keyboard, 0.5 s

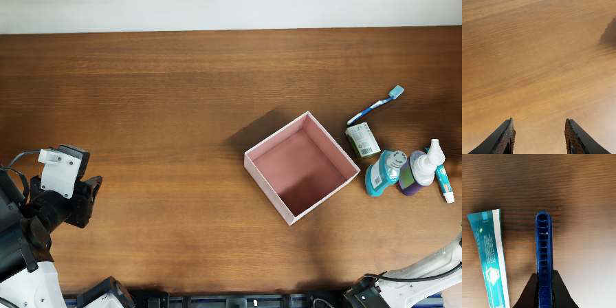R 575 850 319, -9 90 43, 99 11 -3, 8. L -268 670 222, 23 68 70, 95 0 -31, 35. Camera 920, -1 93 37, 100 1 0

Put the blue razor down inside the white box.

R> a11 r37 s5 x8
